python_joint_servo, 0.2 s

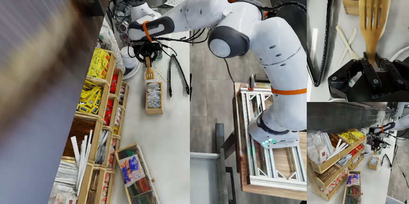R joints -31 46 1 -76 12 113 40, 619 -320 75, -4 26 -96, 97 23 2, 25. Camera 393 352 932, 17 -44 -88, -98 -14 -12
arm.servo_j([-0.549, 0.797, 0.009, -1.330, 0.207, 1.970, 0.690])
arm.gripper.move(0.025)

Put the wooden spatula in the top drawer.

arm.servo_j([-0.489, 0.670, -0.016, -1.449, 0.170, 2.023, 0.754])
arm.gripper.move(0.000)
